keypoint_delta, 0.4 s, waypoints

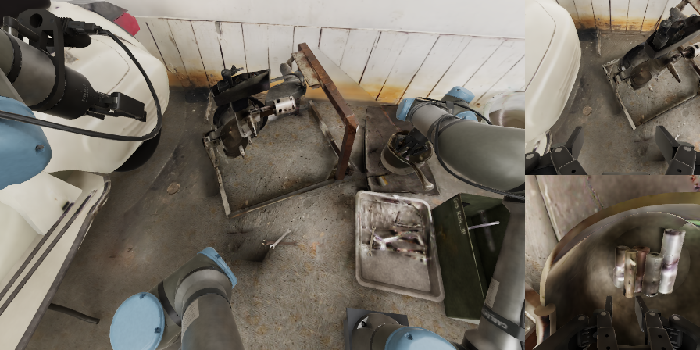R 569 854 571, -28 95 -16, 91 21 -36, 31. L -305 323 335, 4 87 49, 99 2 -11, 88. Camera 939, -5 87 50, 100 5 0

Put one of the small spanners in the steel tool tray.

R500407500504500499496498502
